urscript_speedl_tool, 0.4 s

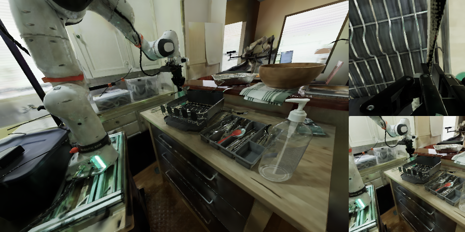R 19 183 820, 8 99 6, -60 0 80, 10. Camera 383, -5 43 90, 99 11 0

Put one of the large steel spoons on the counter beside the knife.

speedl(in_tool([0.031, 0.274, 0.033, 0.00, 0.02, -0.07]), a=5)
rq_move(254)
